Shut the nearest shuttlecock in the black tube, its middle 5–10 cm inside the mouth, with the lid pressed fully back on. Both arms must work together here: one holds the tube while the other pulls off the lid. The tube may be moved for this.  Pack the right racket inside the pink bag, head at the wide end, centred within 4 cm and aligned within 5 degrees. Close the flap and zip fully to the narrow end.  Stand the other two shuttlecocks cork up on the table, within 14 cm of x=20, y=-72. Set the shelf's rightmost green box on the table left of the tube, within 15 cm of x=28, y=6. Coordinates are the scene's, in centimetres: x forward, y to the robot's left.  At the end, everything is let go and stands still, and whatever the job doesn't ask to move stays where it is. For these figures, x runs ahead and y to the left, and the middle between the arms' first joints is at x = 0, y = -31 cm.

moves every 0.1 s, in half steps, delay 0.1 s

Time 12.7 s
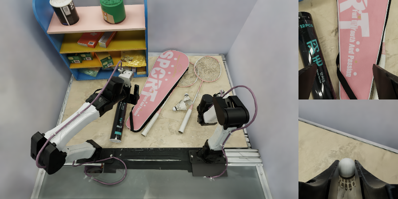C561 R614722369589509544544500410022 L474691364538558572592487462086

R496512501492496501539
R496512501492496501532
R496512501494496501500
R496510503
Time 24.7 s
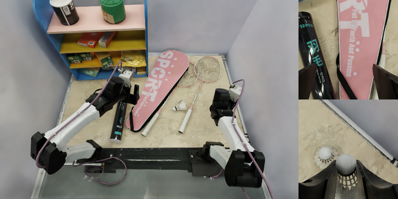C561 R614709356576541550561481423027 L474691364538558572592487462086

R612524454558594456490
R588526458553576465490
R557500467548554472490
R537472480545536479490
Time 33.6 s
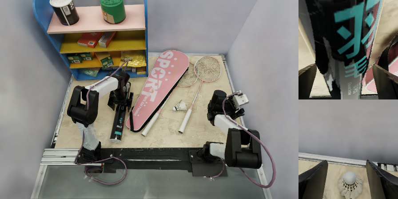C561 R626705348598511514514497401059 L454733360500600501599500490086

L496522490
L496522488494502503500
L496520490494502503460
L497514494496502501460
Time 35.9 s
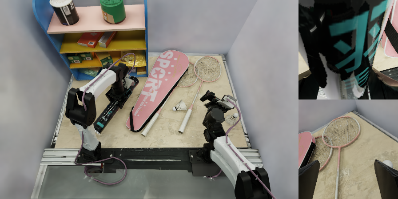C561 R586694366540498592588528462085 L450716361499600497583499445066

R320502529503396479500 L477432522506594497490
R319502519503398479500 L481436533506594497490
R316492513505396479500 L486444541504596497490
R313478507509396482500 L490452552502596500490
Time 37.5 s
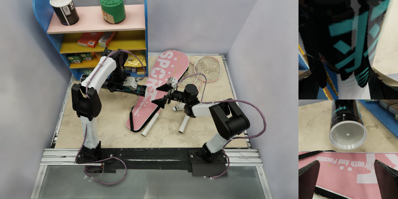C561 R505701369404503529529504596085 L447705384501600499475499403066

R496494501506496501500 L500488498
R496496503 L500492498
R498498502 L500494498
hold
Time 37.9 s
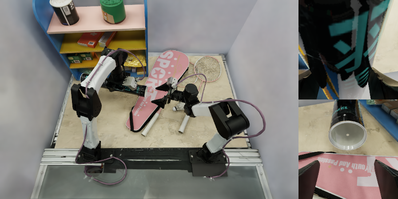C561 R504700369404501527527501596085 L447704384500600498474499404066

hold
hold
R483496507
R467492511
R467492511
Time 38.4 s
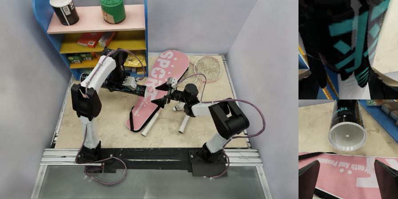C561 R503699369403501526526500597085 L447704384500600498473498404066

R469500511
R478510514493506497500
R478514516491508495500
R482516515491506495500
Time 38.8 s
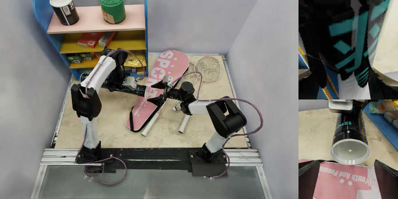C561 R497697370403499523523498597085 L447704384500600498473498404066

R486514512491508495500
R488514514493508497500
R486516512493508497500
R484516513493506497500
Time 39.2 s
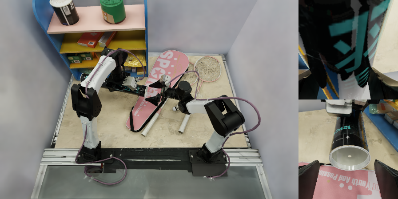C561 R494697370403499523523499597085 L447704384500600498473498404066

R486512512493506497500
R492508511495506497500
R497508509495506497500
R501510508493506497500
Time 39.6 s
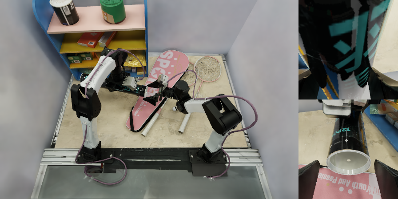C561 R492697371403499523523498597085 L447703384500600498473499404066

R503512506493506497500
R503512506493506497500
R503512506493506497500
R503512506493506497500
R500510502493504497500
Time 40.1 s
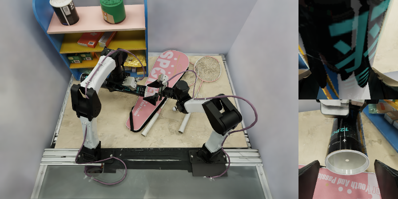C561 R492698372403500525525499597085 L447703384500600498473499404066

R500506500
hold
hold
hold
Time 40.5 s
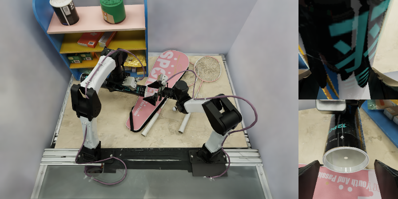C561 R492699372404502526526501596085 L447703384500600498474499404066

R500496500
R500496500
R500496498
R500496500
R500496500
R500496500
R500490498
R500486498
R500486498
R500486498
R500484498502500502460
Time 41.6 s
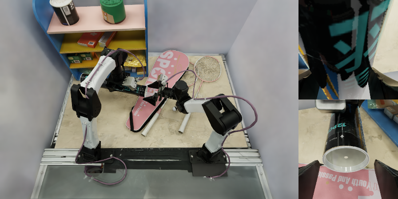C561 R492700372404503526526502596085 L447703384500600498474499404066

R500484498502500502460
R500484498502500502460
R500484498502500502460
R500484498502498502460
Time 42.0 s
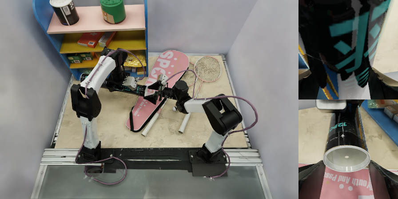C561 R493700372404503526527502596066 L447703384501600499474499403066

R500486500504498501460
R498488500
R498490502
R498490502
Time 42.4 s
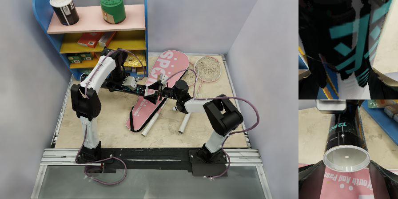C561 R493699372404503527527502596066 L447703384501600499474499403066

R498490502
R498490502
R498490502
R500492502
R500492500
R500494500
R500494500
R500494500
R500494500
R500494500
R500494500
R500494500
R500494500
R500496500
R500496500
R512496496
R523496494
R539498490
R552504482
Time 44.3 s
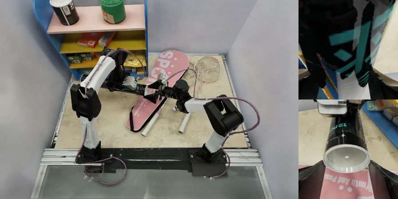C561 R493696372404501526526500596067 L448704384503600499474500403066

R573514474 L494500499
R590526467493500497490 L482498501500502510490
R597544458482508487490 L468498505500500514490
R594564453468518479490 L462498506500498514490
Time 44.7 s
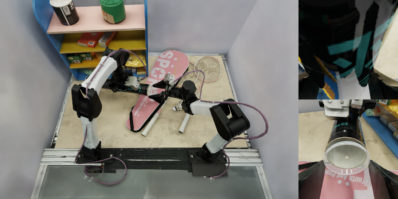C561 R502692370404497526526495596066 L450704383505600498473500404066

R570610432446530452490 L488500502
R556662416422540427490 L510502498
R556702416409542397490 L518502499499500494490
R563734411403542374490 L518502499499500494490
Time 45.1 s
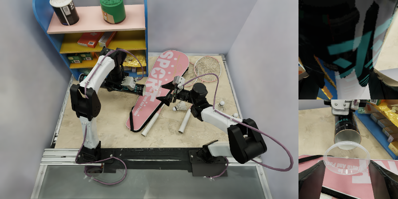C561 R510687363406504534534492594066 L445703384498600499474498403066

R573740413404534351490 L516502501499500494490
R584726406411522334490 L514502502
R595710394417506323490 L514502502
R609708385419492310490 L512504500
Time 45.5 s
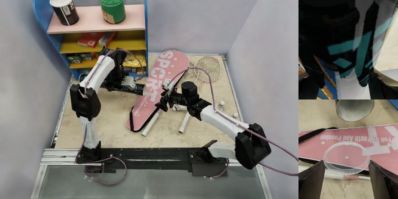C561 R509700359418542539542500591066 L445703384499600499474499403066

R622702377423480306490 L508504499
R632684376427470307490 L504506499
R636670385437470334490 L500504500
R636654397448476362490
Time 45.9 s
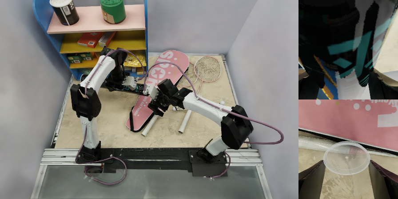C561 R509717353453586521535497594066 L447703384500600499473499404066

R634612416462486399490
R621564436473496429490
R596528452480500452490
R582524455481500458490
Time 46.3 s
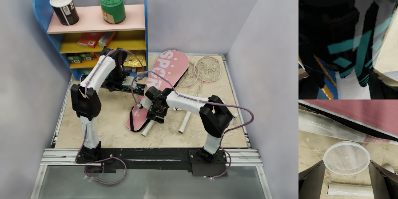C561 R516730346484598507525497597066 L447703384500600498474499404066

R578524455480502461490
R576524456480502463490
R572524454480502465490
R562522458481502471490
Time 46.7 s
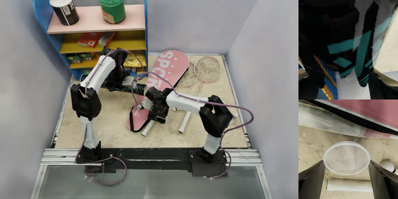C561 R519730346489599507525496597066 L447703384500600498474499404066

R553518461482502475490
R541512465485502480490
R530506473488502488490
R520502483493502493490
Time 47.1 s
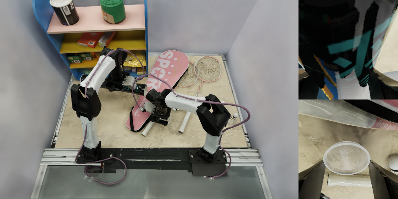C561 R524733343499600502525499597066 L447703384500600498474499403066

R509498491
R500496498
R496496501
R494496503
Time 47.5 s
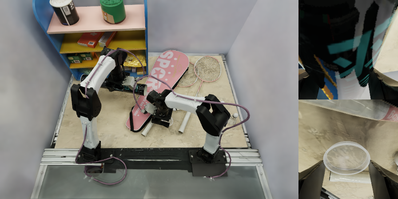C561 R527733341502600499525501597066 L447703384500600498474499403066

R494496503
R494496503
R494496503
R494496503
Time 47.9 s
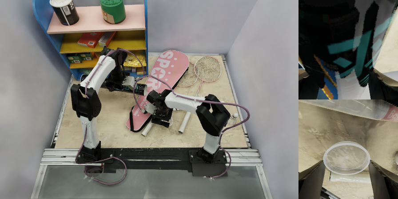C561 R527733341502600499525501597066 L447703384500600498474499403066

R494496503
R494496503
R494496503
R494496503
R495496505
R497508505
R497516505
R496524503
R500524500
R504528497
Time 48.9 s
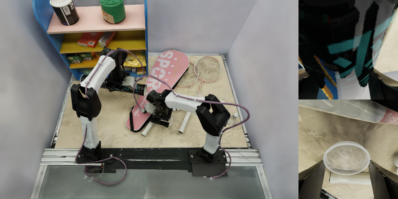C561 R526734341501600500526500597066 L446703384500600498474498403066

R506530497
R505534495
R505538495
R507536493
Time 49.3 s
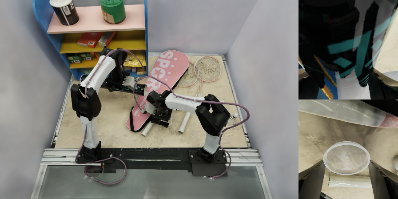C561 R526735342500600501526499597066 L446703384500600498474498403066

R507532495495498495490
R507528493495498495490
R507524493495498495490
R507524493497498494490
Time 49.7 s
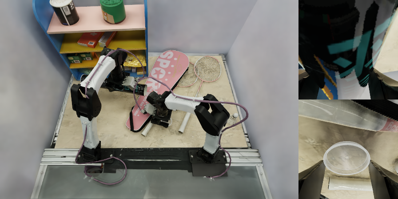C561 R525737342500600501526499597066 L446703384500600498474498403066

R509522493497498494520
R509520494497498494520
R507514495497498496519
R502504498
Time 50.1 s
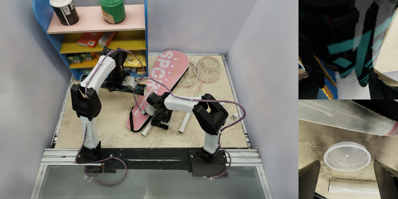C561 R526739341501600500526500597084 L446703384500600498474498403066

hold
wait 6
R500466502
R503434504498498502500
R521402529489486518486
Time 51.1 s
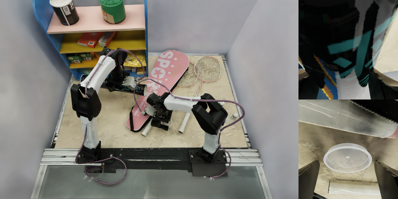C561 R527739340503600498525501597085 L446703384500600498474498403066

R540372559481474533486
R569370592475460559490
R591384603469448574500
R594422596474438591500
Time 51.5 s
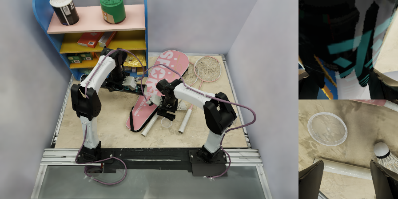C561 R535725352487599492518510598072 L446703384500600498474498403066

R585448588478436607500
R557482564486444601500
R532494546491454595500
R498488514497466569500
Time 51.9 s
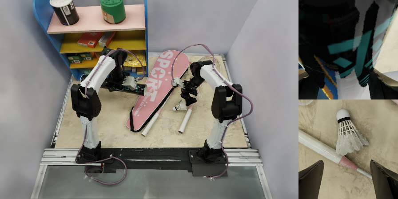C561 R554721370452585478494521598072 L446703384500600498474498403066

R473470498502476548500
R468464491503486530500
R474466492499494520500
R479470495498498514500
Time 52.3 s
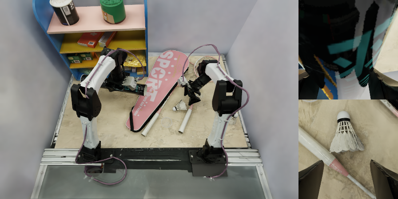C561 R554722371439574472478518596072 L446703384500600498474498403066

R483472497498500512500
R485476496498502511500
R491486493497502507500
R495492495
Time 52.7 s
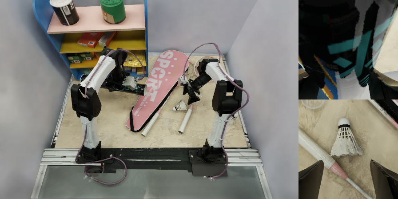C561 R552719371436571471476517596072 L446703384500600498474498403066

R500496498
hold
hold
hold
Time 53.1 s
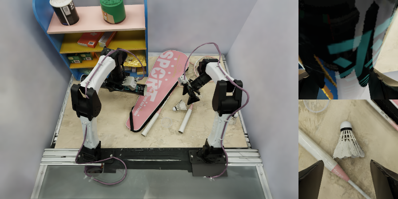C561 R552719371435570471476518595072 L446703384500600498474498403066

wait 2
R500516498504496487500
R497534494506492475500
R497554492509488468500
R500568488509490466500
R511558494508494472500
R518554501507500479500
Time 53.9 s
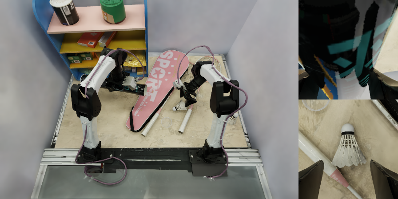C561 R548724368443576468471518594072 L446703384500600498474498403066

R521548505508502485500
R518548501506502487500
R516542499504502489500
R514536502505502491500
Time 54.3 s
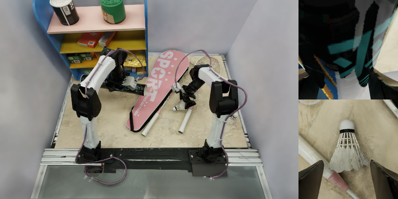C561 R550730368447579469472518594072 L446703384500600498474498403066

R512534500503502491500
R514536496503502491500
R514536496501502492500
R513538494501500492500
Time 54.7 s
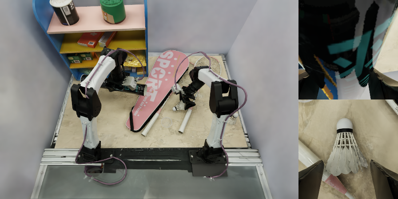C561 R550732368447579470472517595072 L446703384500600498474498403066

R514532498501500492500
R514530496501500492500
R514526496498500490500
R513526494498500490500
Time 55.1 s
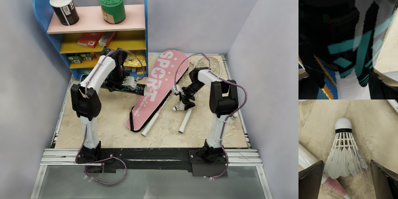C561 R550734368447579471472516595072 L446703384500600498474498403066

R513524494498500490500
R513524494499502492500
R511520494497502492500
R508514497
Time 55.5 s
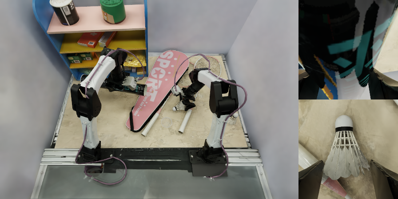C561 R551735368448581471472516595072 L446703384500600498474498403066

R504508501
R502506500
R500504498
R499504496
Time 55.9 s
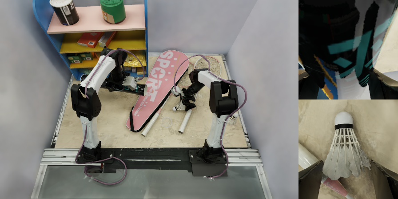C561 R551736368450582472473517595072 L446703384500600498474498403066

R499504496
hold
hold
hold
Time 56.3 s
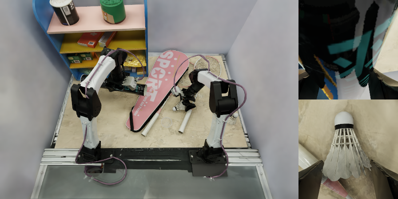C561 R551736368450582471474517595072 L446703384500600498474498403066

hold
R498498498500500502494
R500498498500500502494
R498498498500500502488
R498498500500500502488
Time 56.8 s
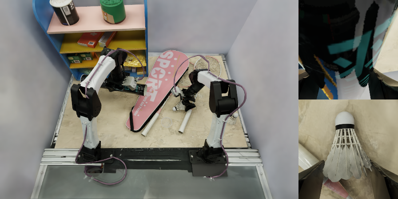C561 R552737367450581471474518595066 L446703384500600498474498403066

R498498502502500502488
R498498502502500502488
R498498502502500502488
R498498502502500502488
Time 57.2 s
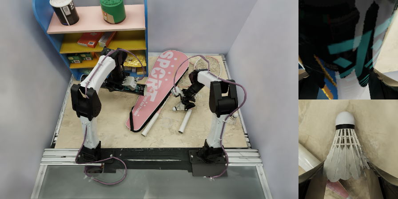C561 R552737367450581471474518595055 L446703384500600498474498403066

R498498502500500502494
R498498502500500502494
R498498502500500502494
R498498502500500502504
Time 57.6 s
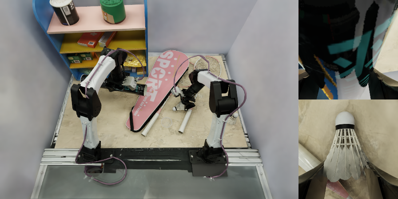C561 R551737367450581471474518595055 L446703384500600498474498403066

hold
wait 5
R499472506
R498444511
R484404513515498494500
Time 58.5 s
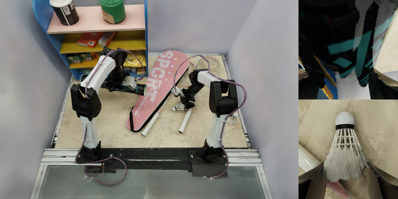C561 R551736368449581471473518595055 L446703384500600498474498403066

R469376511529500489500
R441374495558506483500
R419376489584512479500
R407394486600528490500
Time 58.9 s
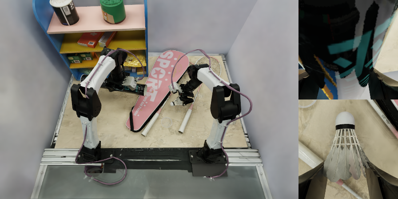C561 R545722369451586483471503596055 L446703384500600498474498403066

R402408505606544507500
R402416534598562533500
R399410552592570554500
R405414566572564557500
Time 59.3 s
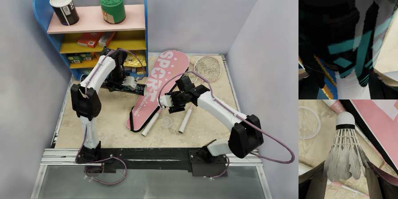C561 R529711358450584523478462590055 L446703384500600498474498403066

R410418571555556554500
R440426570539544540500
R467442558527534530500
R489462544517526520500
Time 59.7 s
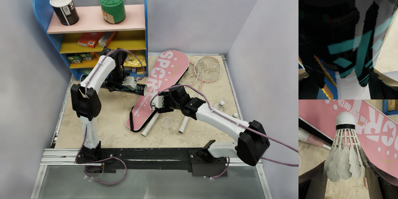C561 R516704363442565549503441581055 L446703384500600498474498403066

R495470533514520514500
R496476529512516512500
R498478525512514510500
R497480521509512509500
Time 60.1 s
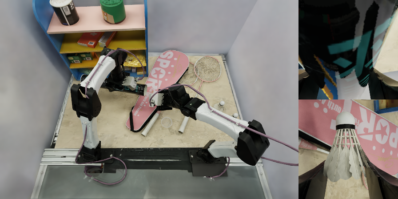C561 R516702365442562553508439579055 L446703384500600498474498403066

R499486516507508507500
R496490511507504505500
R497494505
hold
